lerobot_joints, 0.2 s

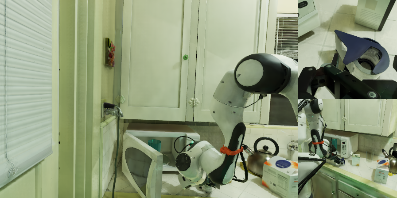R joints 8 17 -6 -138 -92 134 -33, 516 -126 36, 32 -74 -59, -90 -42 4, 89. Camera -86 509 516, 91 -42 -5, -41 -91 4
{"j1.pos": 7.9, "j2.pos": 17.3, "j3.pos": -6.2, "j4.pos": -137.9, "j5.pos": -91.6, "j6.pos": 133.8, "j7.pos": -33.1, "grip.pos": 100}

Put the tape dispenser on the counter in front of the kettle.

{"j1.pos": 7.3, "j2.pos": 19.1, "j3.pos": -6.6, "j4.pos": -136.7, "j5.pos": -94.7, "j6.pos": 135.7, "j7.pos": -30.3, "grip.pos": 92}
